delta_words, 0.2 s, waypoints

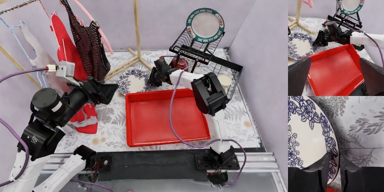R 14 824 590, -41 76 51, 86 51 -6, 18. L -147 459 329, 51 6 86, 78 -45 -43, 91. Camera 850, -2 86 52, 100 3 0

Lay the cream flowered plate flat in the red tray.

R left 4 up 18 away 1 tipaway 1 cw 2 tipleft 1 close 14 L right 0
